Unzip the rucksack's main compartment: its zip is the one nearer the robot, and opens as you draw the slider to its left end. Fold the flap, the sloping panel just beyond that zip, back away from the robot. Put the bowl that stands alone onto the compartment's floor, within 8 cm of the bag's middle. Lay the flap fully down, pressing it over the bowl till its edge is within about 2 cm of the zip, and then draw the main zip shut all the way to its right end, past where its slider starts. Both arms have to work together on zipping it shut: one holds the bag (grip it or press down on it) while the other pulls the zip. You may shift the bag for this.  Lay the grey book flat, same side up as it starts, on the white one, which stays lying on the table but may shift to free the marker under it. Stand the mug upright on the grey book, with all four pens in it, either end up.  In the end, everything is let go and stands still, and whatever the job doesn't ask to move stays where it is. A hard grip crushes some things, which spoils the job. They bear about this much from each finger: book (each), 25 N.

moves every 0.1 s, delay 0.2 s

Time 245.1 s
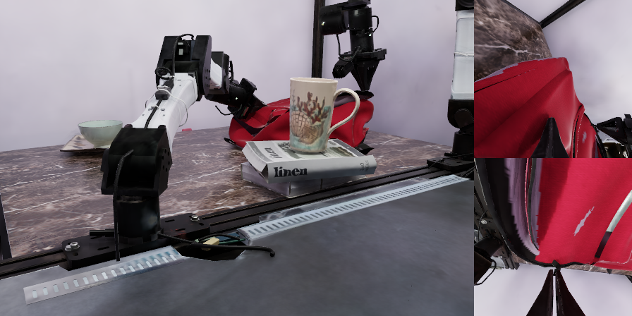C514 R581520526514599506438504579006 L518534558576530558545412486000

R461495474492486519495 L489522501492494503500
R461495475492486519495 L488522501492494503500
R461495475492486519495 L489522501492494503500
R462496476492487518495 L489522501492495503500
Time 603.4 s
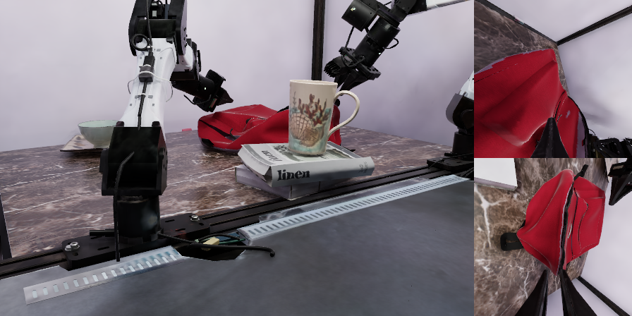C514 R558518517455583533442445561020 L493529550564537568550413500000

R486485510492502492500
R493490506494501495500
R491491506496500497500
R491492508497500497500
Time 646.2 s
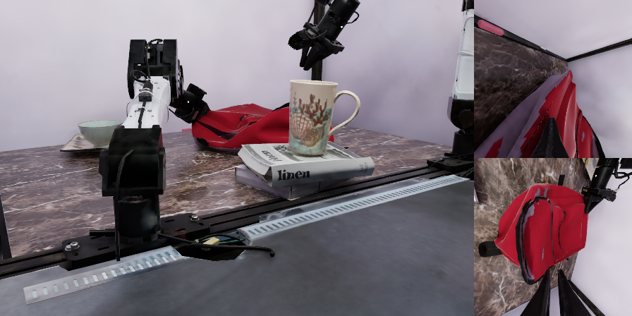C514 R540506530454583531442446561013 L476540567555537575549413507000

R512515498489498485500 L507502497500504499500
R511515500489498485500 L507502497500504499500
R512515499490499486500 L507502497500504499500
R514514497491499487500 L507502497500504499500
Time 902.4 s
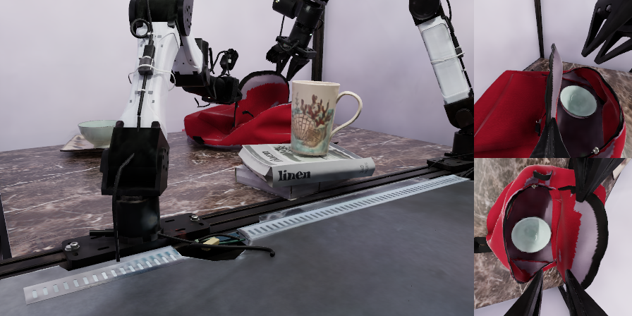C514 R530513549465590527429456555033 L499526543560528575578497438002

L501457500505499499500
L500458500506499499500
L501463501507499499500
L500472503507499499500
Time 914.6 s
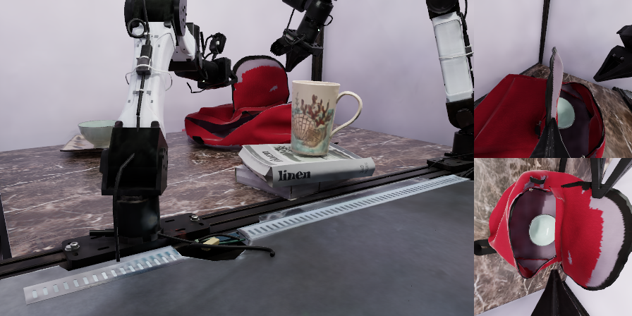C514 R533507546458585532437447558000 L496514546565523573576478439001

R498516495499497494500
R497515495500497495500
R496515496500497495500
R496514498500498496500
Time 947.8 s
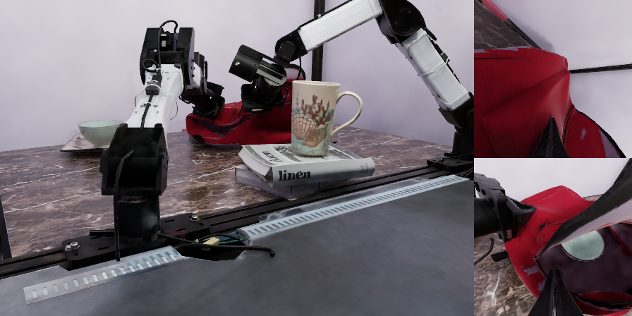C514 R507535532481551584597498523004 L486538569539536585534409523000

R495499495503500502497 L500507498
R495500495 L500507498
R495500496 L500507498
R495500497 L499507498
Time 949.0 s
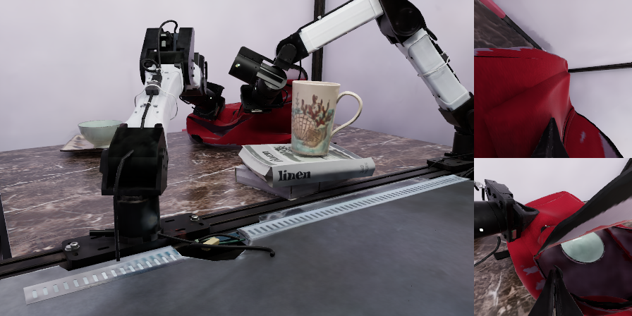C514 R506534531481548586597498523004 L486538569541536584534409522000

L497506499497498501500
L497506499497498501500
L497506499497498501500
L496506499497498501500
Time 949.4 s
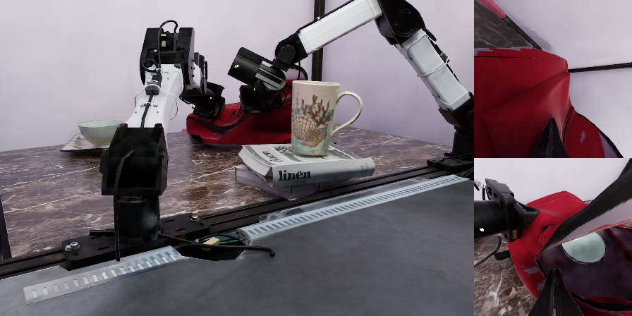C514 R506534531481548586597498523004 L486538569541536584534409522000

L497506499497498501500
R498500500500500500514 L497506499497498501500
R496500500500500500507 L497506499497498501500
R496500500500500499505 L497506499497498501500
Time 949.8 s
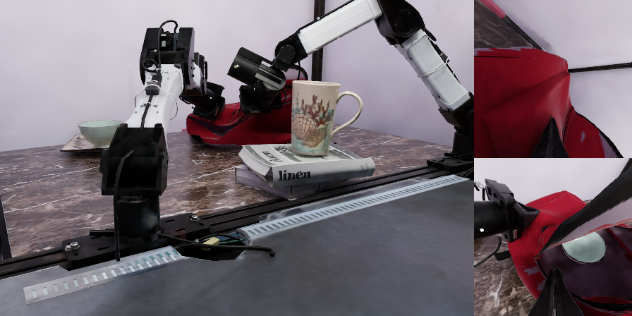C514 R506534531480548586597499523004 L486538569540536584534409522000

R505508503500500494500 L497507499497498501500
R513519507500501488500 L497506499497498501500
R517523508500501486500 L497506499497498501500
R518519506499501485500 L497506499497498501500
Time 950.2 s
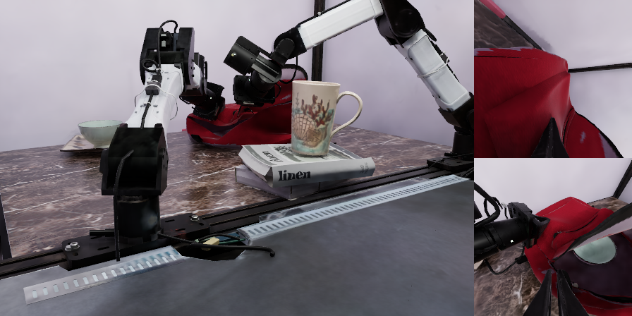C514 R500528529474544586597511523010 L486538569540536584534409522000

R518511504499500485500 L497507499497498501500
R518505501499500486500 L497506499497498501500
R517499499499500487500 L497506499497498501500
R517501499499500488500 L496506499497498501500
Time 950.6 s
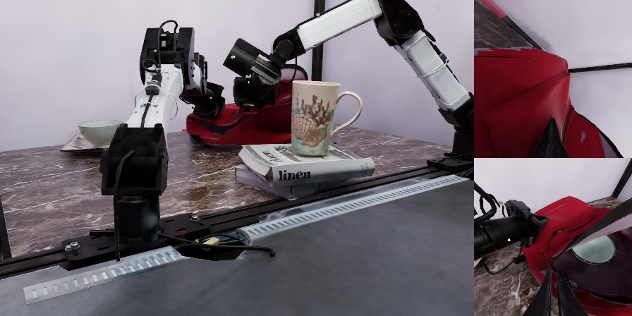C514 R501529529476545586597509522010 L486538569540536584534409522000

R517504500500500488500 L496506499497498501500
R517508502500500488500 L496506499497498501500
R517509504500500488500 L497506499497498501500
R517508504500500488500 L497506499497498501500
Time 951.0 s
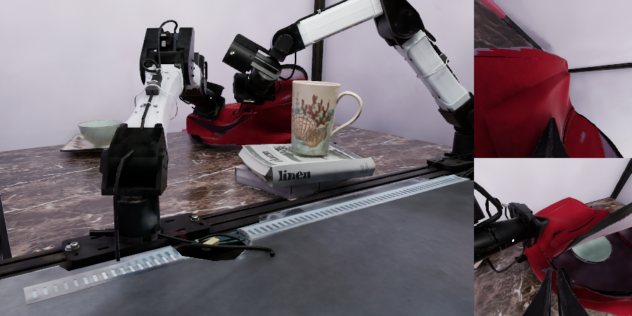C514 R501527527476545586597509522010 L486538569540536584534409522000

R516508504500500488500 L497506499497498501500
R515508504500500489500 L497506499497498501500
R513506504500500491500 L497506499497498501500
R510505504500500493500 L497506499497498501500
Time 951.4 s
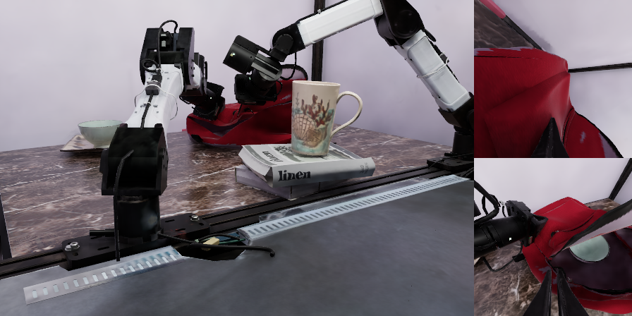C514 R502528527478546586597505522010 L486538569540536584534409522000

R508504504500500495500 L497506499497498501500
R505502503500500497500 L497506499497498501500
R503500502 L497506499497498501500
R500498501 L496506499497498501500
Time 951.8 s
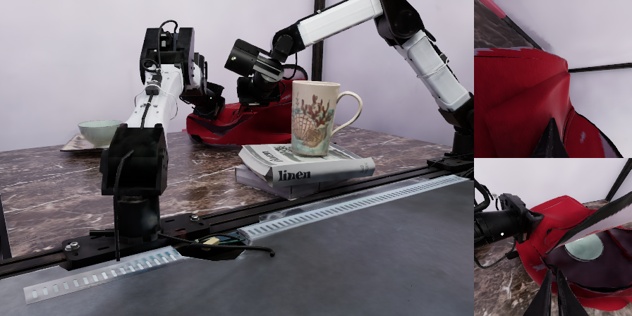C514 R505530527481547586597499522010 L486538569540536584534409522000

R500497501 L497506499497498501500
R499497501 L497506499497498501500
R500497502 L497506499497498501500
R499496501 L497506499497498501500
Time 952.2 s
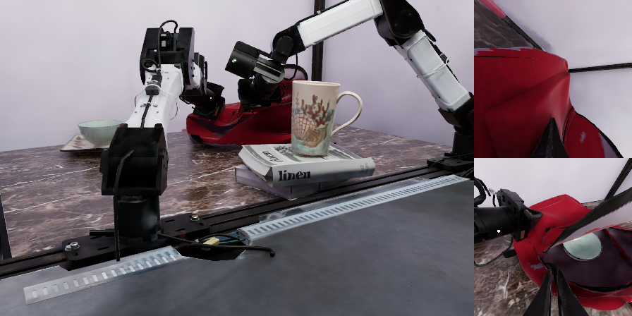C514 R505530528481547586597498523010 L486538569540536584534409522000

R499497501 L497506499497498501500
R498496500 L497506499497498501500
R498497499 L497506499497498501500
R498497499 L497507499497498501500
R498499499 L497506499497498501500
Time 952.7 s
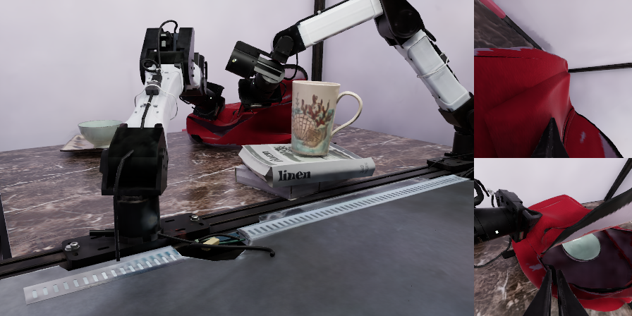C514 R505530528481547586597498522010 L486538569540536584534409522000

R498499499 L497506499497498501500
R498499499 L497506499497498501500
R499497495 L497507499497498501500
R501494491 L497506499497498501500
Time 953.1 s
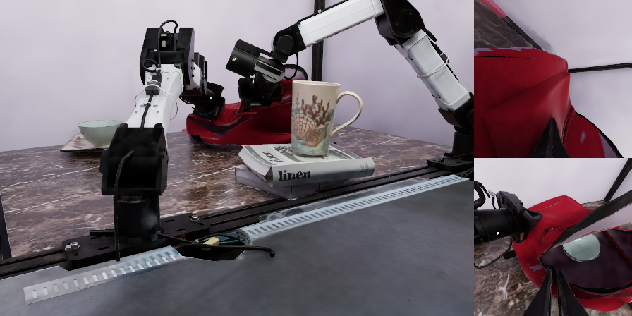C514 R505529528481547586597498522010 L486538569540536584534409522000

R502493487499500500534 L497506499497498501500
R503492485499500500534 L497506499497498501500
R503491483500500501522 L497506499497498501500
R502492482 L496506499497498501500
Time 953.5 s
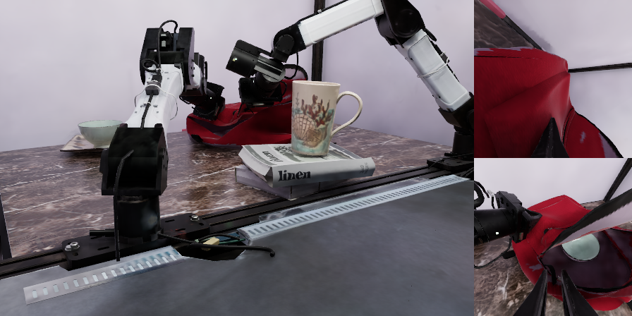C514 R506529528482548586598498522042 L486538569540536584534409522000

R502493482 L497506499497498501500
R503493484 L497506499497498501500
R503492485 L497506499497498501500
R502492487 L497506499497498501500
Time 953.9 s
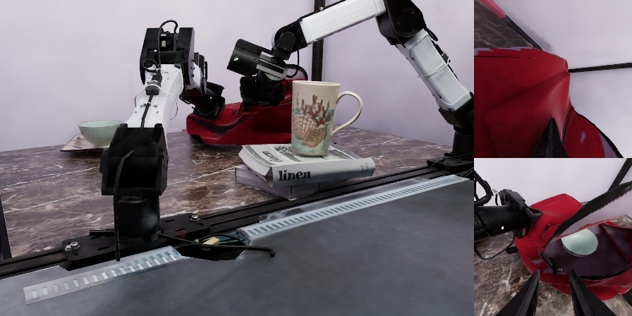C514 R506529524481548585597498523043 L486538569540536584534409522000

R502492490 L497506499497498501500
R501492493 L496506499497498501500
R501493495 L497506499497498501500
R501493495 L497506499497498501500
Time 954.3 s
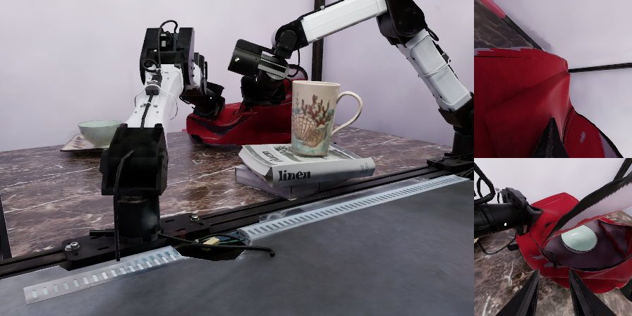C514 R507528522481549585597499523043 L486538569540536584534409522000

R500493495 L497506499497498501500
R500493495 L497506499497498501500
R500495496 L497506499497498501500
R501499498 L497506499497498501500
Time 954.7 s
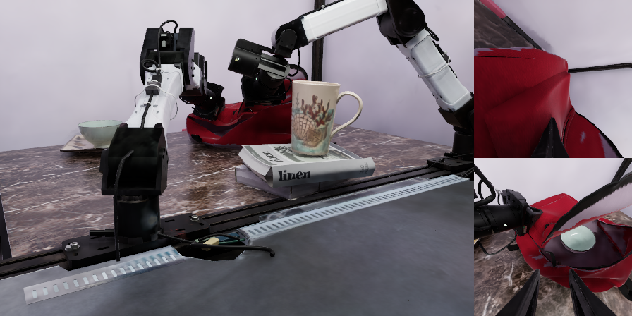C514 R507527521481548586598499522043 L486538569540536584534409522000

L497506499497498501500
L496506499497498501500
L496506499497498501500
L497506499497498501500
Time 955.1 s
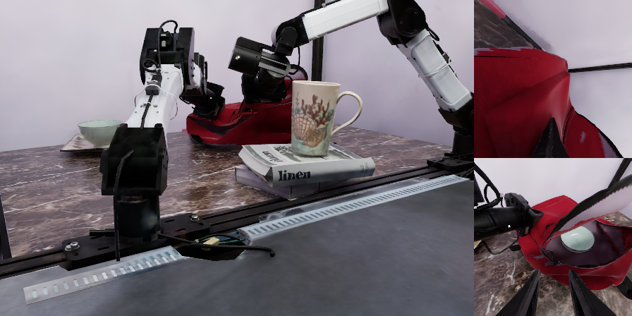C514 R507526520481547586598499522043 L486538569540536584534409522000

L497506499497498501500
L497506499497498501500
L497506499497498501500
R486507495496492497491 L497506499497498501500
R473513489492485496491 L497506499497498501500
R473513489492485496487 L496506499497498501500
R482515493488482494493 L496506499497498501500
R494517498486479492495 L497506499497498501500
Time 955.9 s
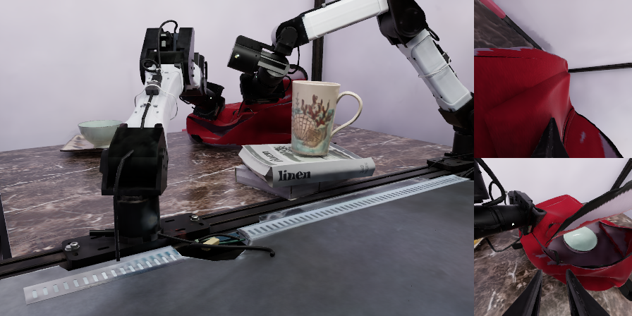C514 R504527519476550584596498528033 L486538569540536584534409522000

R502518502482476490500 L497506499497498501500
R504513505481475490500 L497506499497498501500
R500508508479475491500 L497506499497498501500
R499511507479474490500 L497506499497498501500
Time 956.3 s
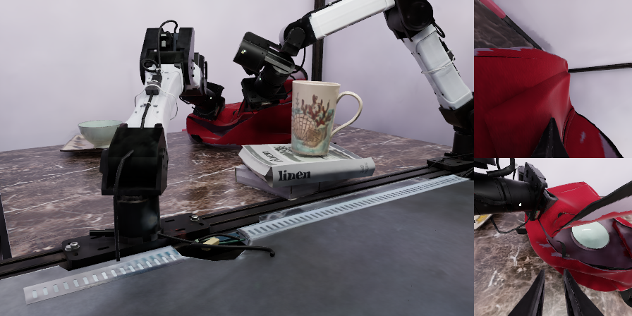C514 R506530519469562572589493545028 L486538569540536584534409522000

R497512507481478490500 L497506499497498501500
R496512506484482492500 L497506499497498501500
R495510504487486493500 L496506499497498501500
R493505502489488496500 L497506499497498501500
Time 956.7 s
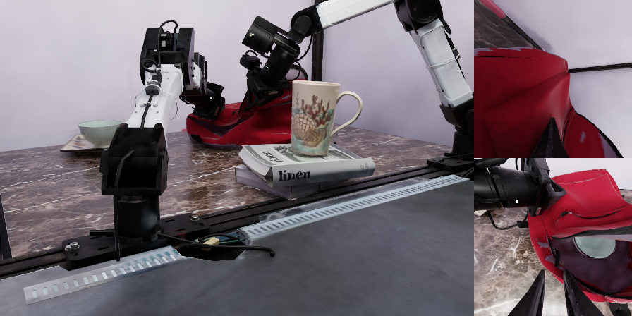C514 R507530524464575556581494559028 L486538569540536584534409522000

R492503502490490497500 L497506499497498501500
R494507504491491496500 L497506499497498501500
R495508505491492496500 L497506499497498501500
R495510506491492496500 L497506499497498501500
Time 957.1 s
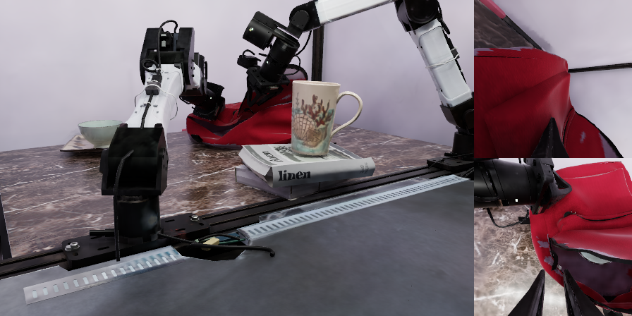C514 R507528526462579549577497564028 L486538569540536584534409522000

R495514503493493496500 L497506499497498501500
R495517500494494496500 L496506499497498501500
R495519498495495496500 L497506499497498501500
R494519498495496497500 L497506499497498501500
